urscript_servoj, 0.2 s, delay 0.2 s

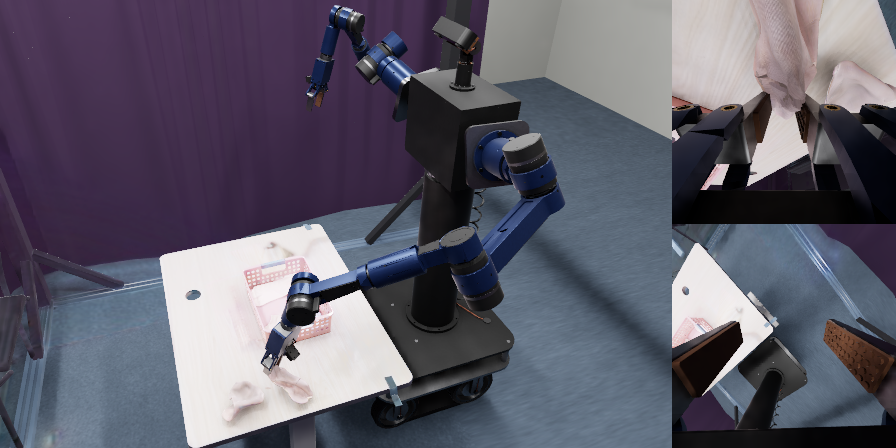R joints 55 -51 -152 -69 -122 -98, 230 -506 411, 27 -1 -96, -64 -75 -17, 75. L joints 20 54 -53 74 -44 31, 612 303 69, 25 -20 -95, 79 61 7, 23. Camera 774 1242 1159, -28 -78 -56, -94 34 0
servoj([0.9629, -0.8935, -2.6540, -1.2039, -2.1217, -1.7191]) # right
rq_move(0) # right
servoj([0.3567, 0.9410, -0.9326, 1.2859, -0.7642, 0.5376]) # left
rq_move(177) # left

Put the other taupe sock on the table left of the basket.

servoj([0.4130, 0.9988, -0.8603, 1.2719, -0.7175, 0.5721]) # left
rq_move(255) # left
